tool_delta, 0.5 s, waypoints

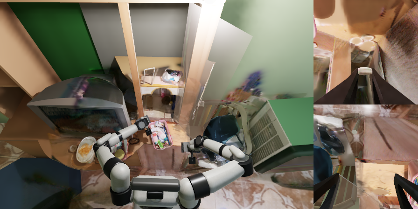R 215 1206 423, 0 99 15, -100 -1 3, 79. L -149 1218 647, -39 84 38, -81 -12 -57, 19. Camera 1325, -1 83 56, 100 1 0

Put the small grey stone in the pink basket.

R500500500500500500501 L526451476517518517487
